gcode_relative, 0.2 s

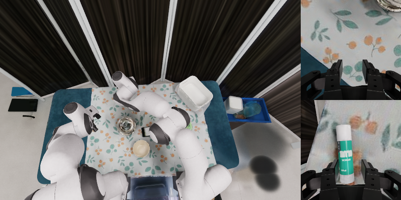R 663 163 33, 15 -11 -98, -93 -37 -10, 36. L 353 378 143, -3 -3 -100, -71 -70 5, 32. Camera 70 15 1187, 41 -2 -91, -4 -100 0

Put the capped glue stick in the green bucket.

T1 G91 G1 X0.0 Y-0.1 Z-1.2 A0.0 B-0.1 C-0.2 S0.0
T2 G91 G1 X0.0 Y0.0 Z0.0 A0.0 B0.0 C0.0 S31.9
